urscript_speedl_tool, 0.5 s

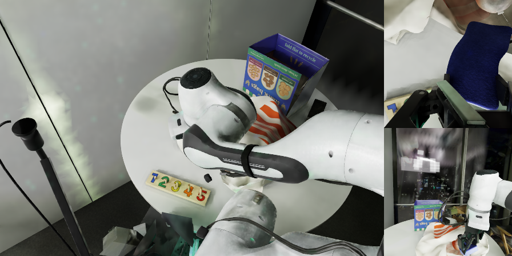R 63 725 516, 16 98 10, 80 -7 -59, 58. Camera 868, 1 75 66, 100 -2 0

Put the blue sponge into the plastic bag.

speedl(in_tool([0.039, 0.010, 0.056, 0.01, 0.00, 0.00]), a=5)
rq_move(198)
